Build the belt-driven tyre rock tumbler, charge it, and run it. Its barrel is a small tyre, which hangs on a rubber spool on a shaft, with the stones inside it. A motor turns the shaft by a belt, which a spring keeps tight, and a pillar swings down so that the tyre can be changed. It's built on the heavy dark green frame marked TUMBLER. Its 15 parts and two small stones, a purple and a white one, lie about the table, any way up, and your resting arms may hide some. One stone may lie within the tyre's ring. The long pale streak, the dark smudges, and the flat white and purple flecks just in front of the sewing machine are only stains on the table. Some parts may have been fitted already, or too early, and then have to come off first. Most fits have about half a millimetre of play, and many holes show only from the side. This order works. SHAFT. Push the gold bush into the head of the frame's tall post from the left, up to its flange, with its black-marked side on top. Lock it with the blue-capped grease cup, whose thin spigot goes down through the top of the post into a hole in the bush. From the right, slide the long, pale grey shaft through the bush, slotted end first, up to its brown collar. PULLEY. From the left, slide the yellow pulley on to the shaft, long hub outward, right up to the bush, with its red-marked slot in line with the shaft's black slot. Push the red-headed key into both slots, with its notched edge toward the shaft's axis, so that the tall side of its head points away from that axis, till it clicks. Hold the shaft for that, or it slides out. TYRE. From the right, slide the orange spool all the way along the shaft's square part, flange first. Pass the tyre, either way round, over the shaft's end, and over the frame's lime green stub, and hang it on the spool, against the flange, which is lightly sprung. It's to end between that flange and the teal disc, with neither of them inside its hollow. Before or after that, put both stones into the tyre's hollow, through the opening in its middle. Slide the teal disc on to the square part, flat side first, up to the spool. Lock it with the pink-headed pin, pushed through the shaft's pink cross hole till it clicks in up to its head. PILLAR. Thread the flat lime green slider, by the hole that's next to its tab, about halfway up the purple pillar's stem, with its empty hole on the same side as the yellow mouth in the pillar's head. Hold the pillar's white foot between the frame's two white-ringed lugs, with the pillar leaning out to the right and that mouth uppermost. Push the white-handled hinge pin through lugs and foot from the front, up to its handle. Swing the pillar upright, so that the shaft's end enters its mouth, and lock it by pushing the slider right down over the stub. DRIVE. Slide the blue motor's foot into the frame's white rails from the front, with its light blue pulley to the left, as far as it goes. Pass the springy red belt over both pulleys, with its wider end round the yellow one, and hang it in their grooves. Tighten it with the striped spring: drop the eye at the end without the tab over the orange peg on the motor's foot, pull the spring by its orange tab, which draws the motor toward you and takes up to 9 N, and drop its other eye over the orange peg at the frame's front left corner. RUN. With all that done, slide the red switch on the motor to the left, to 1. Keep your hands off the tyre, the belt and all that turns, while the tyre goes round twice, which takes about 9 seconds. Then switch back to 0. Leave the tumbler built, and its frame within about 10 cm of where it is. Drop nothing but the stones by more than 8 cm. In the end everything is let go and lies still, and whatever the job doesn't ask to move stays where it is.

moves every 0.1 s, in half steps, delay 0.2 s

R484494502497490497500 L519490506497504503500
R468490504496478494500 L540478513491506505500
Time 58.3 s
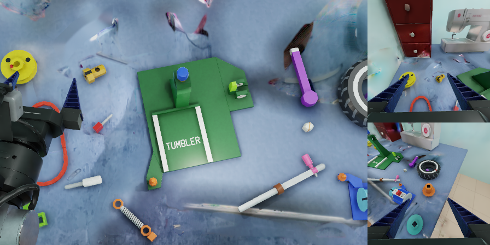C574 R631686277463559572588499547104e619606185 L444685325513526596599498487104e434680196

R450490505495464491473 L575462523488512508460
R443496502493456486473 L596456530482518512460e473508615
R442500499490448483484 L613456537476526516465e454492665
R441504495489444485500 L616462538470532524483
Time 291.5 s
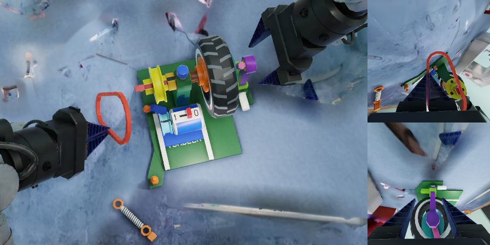C574 R541694334468595499522506403074e584609277 L473699304551574544500449586006e439682220

L525484502472476469495
L525484502470476468495e498498510
L523484501468478469495e485498511
L522488500469480471495
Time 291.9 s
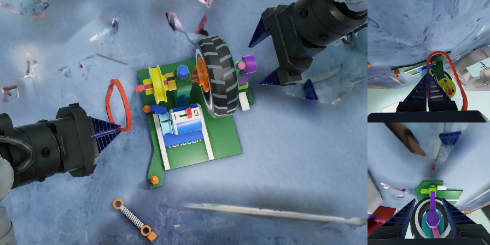C574 R541694334468595499522506403074e584609277 L478697303561570537474473593006e440682222

L524488499469480471495
L524488499465482470495e492498509
L522486500465482470495e478496510
L518492499463482474495
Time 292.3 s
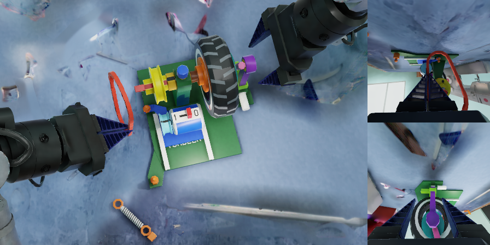C574 R541694334468595499522506403074e584609277 L484695302571564529459505591006e441682225

L520492500466486477495
L517492501470488479495e486496507
L510492502478490484495e471496501
L503498499486494492495
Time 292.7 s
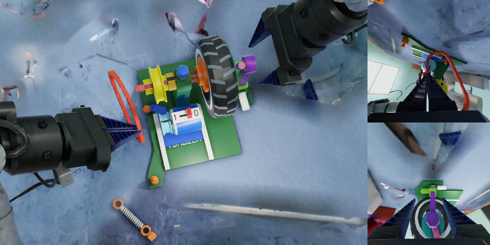C574 R541694334468595499522506403074e584609277 L488693302579557522453535581006e439681226

L502498501495498496495
L501498503e489498500
L500496504e489498500
hold
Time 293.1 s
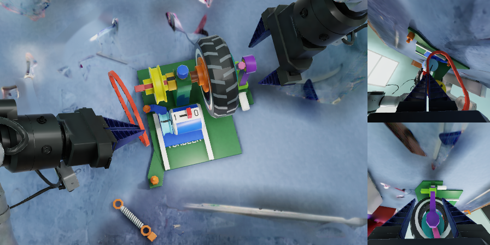C574 R541694334468595499522506403074e584609277 L488694301581555520453542578006e436681226

L499496502
L499496502
L499496502
hold
hold
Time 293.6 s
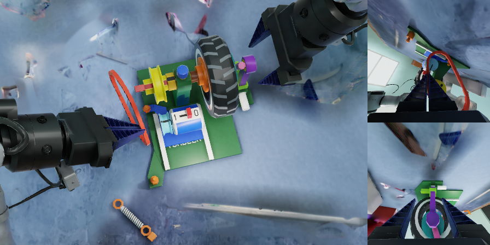C574 R541694334468595499522506403074e584609277 L488694301581555520453541578006e435681227

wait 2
L508498501500510500495
L514498502500522500495
L519498502502526501495e461480546
L519500502503526499495e455476544
L514504502502524496495
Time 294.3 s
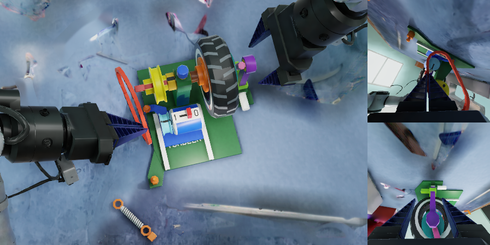C574 R541694334468595499522506403074e584609277 L491692302583554511462541583006e433679232

L514502504501522494495
L510502502501518494495
L508500501501516494495e468478525
L504502500499508497495e468482515
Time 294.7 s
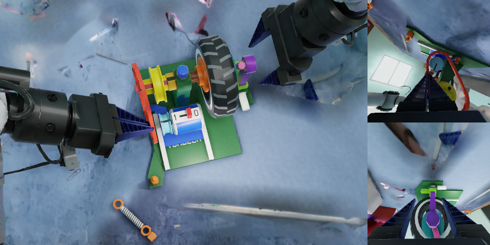C574 R541694334468595499522506403074e584609277 L493693302586551499477541588006e427675239

L500508500
L503502497
hold
hold
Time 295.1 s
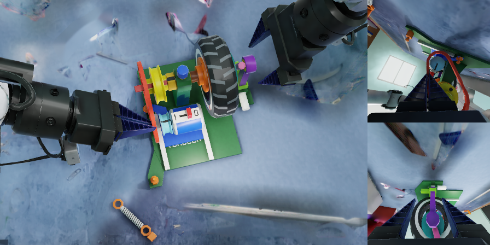C574 R541694334468595499522506403074e584609277 L494693302586550496481541589006e424673242

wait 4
L506498501501506498495
L510498502501510498495
L512496503501508498495
L512496503e480486511
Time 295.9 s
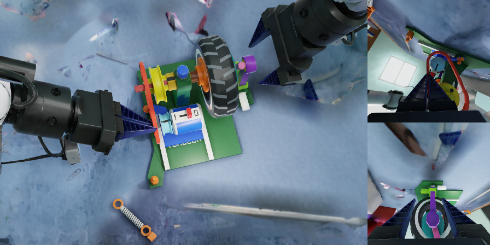C574 R541694334468595499522506403074e584609277 L495693302586550493484541590006e424672243

L514498504e477488508
L509504504
L514500504
L515498506
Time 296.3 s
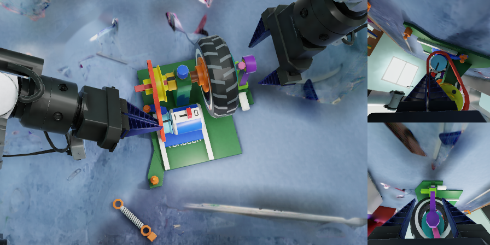C574 R541694334468595499522506403074e584609277 L497693302586550491486541590006e423671245

L509498504
hold
hold
hold
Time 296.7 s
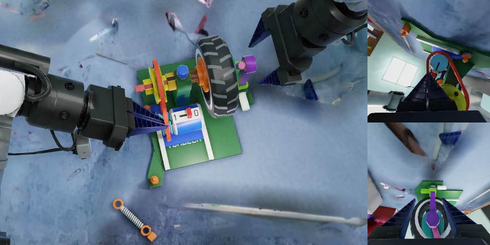C574 R541694334468595499522506403074e584609277 L499692303587549491486541590006e424671246

L501504503
L501508503
L499512502
L498512504
L499508502500500500514
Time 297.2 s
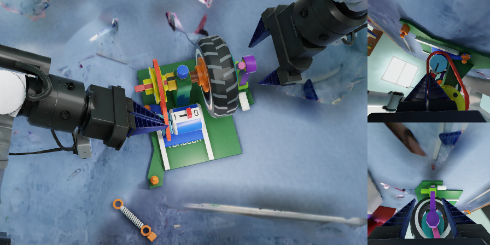C574 R541694334468595499522506403074e584609277 L499694303587549491486541590006e424671246

L502502501500500500513e492494503
L502500501500500500510e492494503
hold
hold
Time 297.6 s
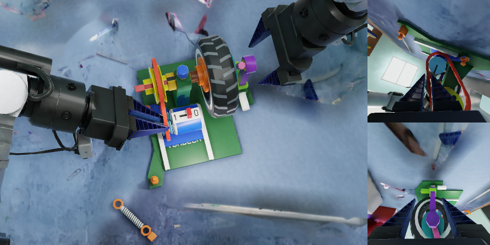C574 R541694334468595499522506403074e584609277 L499695304587549492486541590018e423670246

hold
hold
L482490501500494500500
L465478500500488500500
L484466480502494501500
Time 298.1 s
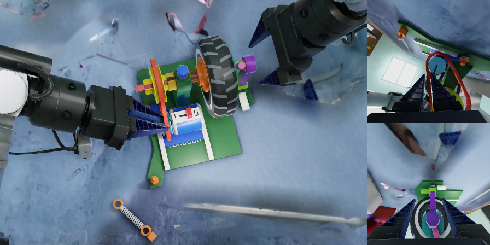C574 R541694334468595499522506403074e584609277 L498694304587549492484541590018e422670245

L514456458504504502500
L547462440517528507520
L563476433525546513520
L566484432531554515512
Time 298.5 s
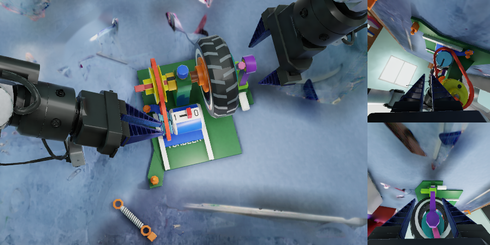C574 R541694334468595499522506403074e584609277 L499687296585552491487537592026e420670244

L558490431532556518500e513464562
L544496432529558519500e510454567
L531500437528560521500
L516504442527558522500
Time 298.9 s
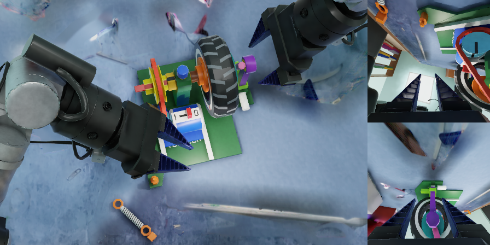C574 R541694334468595499522506403074e584609277 L511685283570566472522517596038e425665254

L508508445527558522500
L491512449527558524500e520440556
L479512452525558524500e516434555
L458518460523558527500
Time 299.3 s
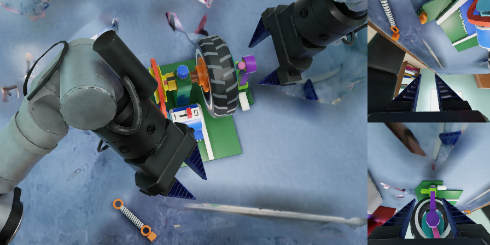C574 R541694334468595499522506403074e584609277 L512686271543581461559507581038e431655266

L450520459522558529500
L444522459521560522500
L438524456521562518500e500458522
L450524464521562507500e488460519
